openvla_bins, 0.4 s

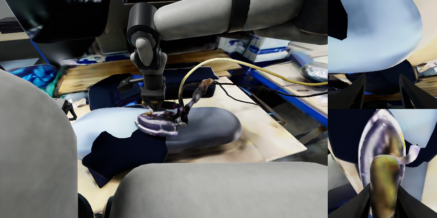R -28 -12 448, 3 70 72, 6 -72 69, 30. L -356 30 462, 4 39 92, -100 -5 7, 45. Base. Camera 571, -1 -68 -73

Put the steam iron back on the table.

197 127 129 129 135 138 0 128 128 128 128 128 128 126 128 128 128
